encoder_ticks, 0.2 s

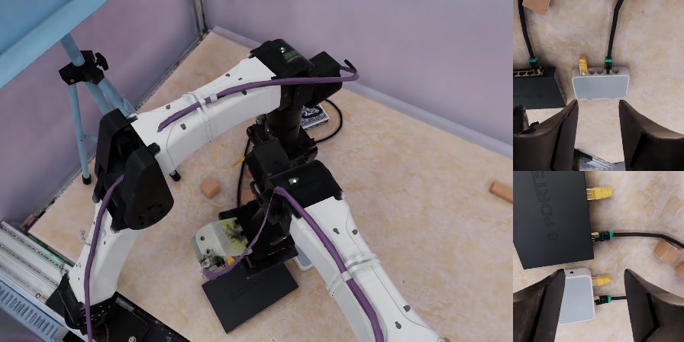R joints 55 129 122 -75 -20 -91, 251 96 112, -24 31 -92, 55 82 14, 59. L joints -23 127 126 -87 -1 -81, 384 112 141, 2 0 -100, 85 -52 2, 40. Camera 65 -2 762, 41 24 -88, 50 -86 0
2671,3516,3441,1189,1815,1008,59,1791,3489,3482,1058,2040,1122,40

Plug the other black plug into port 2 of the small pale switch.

done
